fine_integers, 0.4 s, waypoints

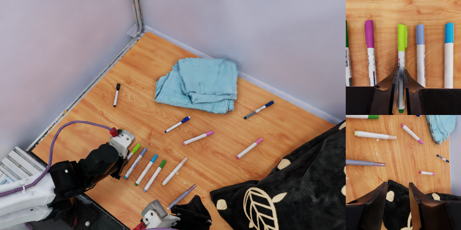R 207 -12 150, 63 55 -54, 73 -17 67, 32. L 215 245 20, 69 -3 -72, -3 -100 1, 9. Camera 148 2 772, 36 24 -90, 54 -84 -1
20651,-1215,15023,18331,19564,14502,3249,21490,24473,2005,28923,-421,11672,926

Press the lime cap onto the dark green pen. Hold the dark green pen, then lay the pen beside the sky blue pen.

20648,-1211,15022,18332,19567,14503,3182,22046,25128,1879,28995,-4,12334,0
